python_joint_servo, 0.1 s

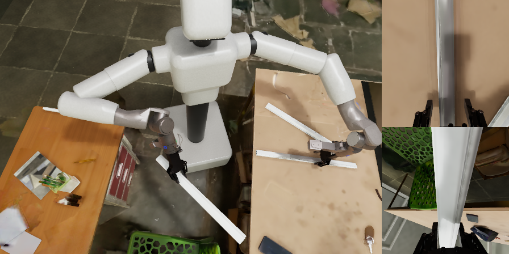R joints -85 113 68 -135 -77 -33 54, 416 -178 168, 70 11 -70, -42 87 -28, 31. L joints -85 57 110 -46 -14 -36 -75, 438 495 51, -10 -16 -98, -94 35 4, 53. Camera 616 -180 1151, -39 9 -92, 22 98 0
right.servo_j([-1.492, 1.973, 1.186, -2.349, -1.351, -0.575, 0.942])
right.gripper.move(0.031)
left.servo_j([-1.482, 0.998, 1.919, -0.803, -0.250, -0.621, -1.318])
left.gripper.move(0.053)

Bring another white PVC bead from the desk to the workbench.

right.servo_j([-1.499, 2.072, 1.206, -2.351, -1.356, -0.646, 0.927])
right.gripper.move(0.000)
left.gripper.move(0.054)
